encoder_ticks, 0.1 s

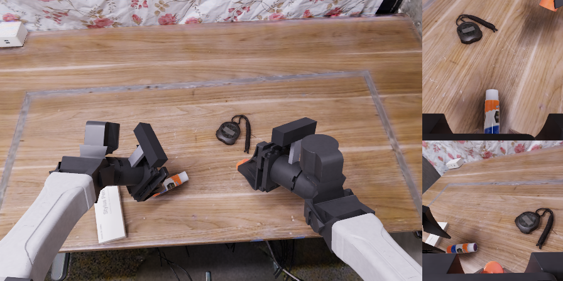R joints 9 94 56 8 -26 10, 423 -97 131, 70 57 -44, 43 -82 -37, 24. L joints -9 115 84 -32 37 48, 432 108 62, 27 -65 -71, -92 -40 2, 41. Camera 150 -2 760, 48 -3 -88, -7 -100 0
2156,3115,2691,2139,1748,2163,24,1949,3352,2999,1685,2471,2594,41

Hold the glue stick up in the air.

2156,3115,2691,2139,1748,2163,17,1930,3381,2986,1749,2461,2575,50
